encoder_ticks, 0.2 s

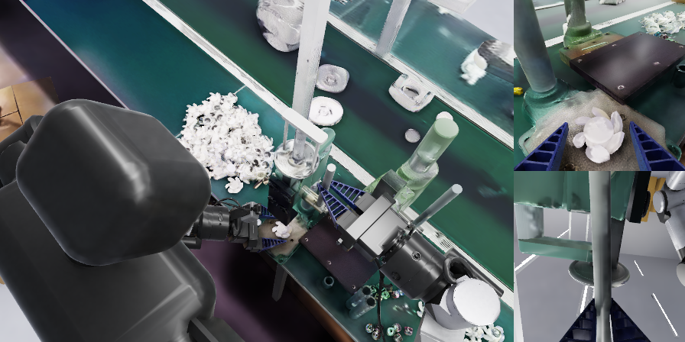R joints -28 -66 15 -96 -157 69 -4, 349 -113 420, 3 100 -4, -99 2 -13, 14. L joints -30 35 -82 -92 -72 37 -24, 348 -40 42, 71 -64 -28, -67 -74 -1, 63. Camera 46 -258 1062, 32 34 -88, 72 -69 0
1729,1298,2223,958,257,2831,2005,14,1711,2451,1113,1003,1225,2474,1775,63

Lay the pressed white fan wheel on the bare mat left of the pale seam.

1729,1298,2223,958,257,2831,2005,0,1705,2440,1116,1018,1226,2469,1769,64
